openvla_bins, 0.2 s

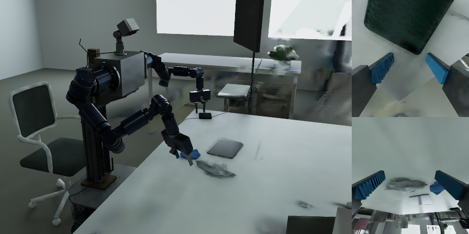R 40 208 1602, 29 80 53, -63 -25 73, 92. L 189 -44 2532, 4 96 26, -90 15 -40, 58. Camera 852, 0 -94 -34

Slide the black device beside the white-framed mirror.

127 128 127 128 128 128 255 136 136 110 128 128 128 157
